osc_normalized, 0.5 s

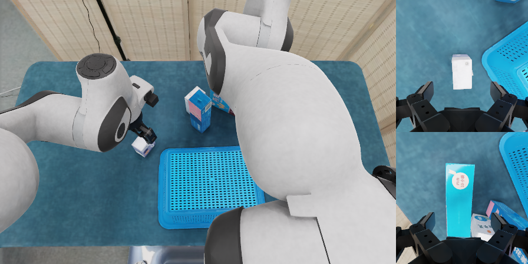R 647 -159 200, 3 6 -100, -88 48 1, 85. L 487 154 153, 1 1 -100, -57 -82 -1, 85. Camera 209 -27 830, 38 0 -92, -1 -100 0

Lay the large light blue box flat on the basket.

[0.000, 0.000, 0.000, 0.000, 0.000, 0.000, -1.00, 0.001, 0.001, -0.002, -0.006, 0.001, 0.006, -0.99]
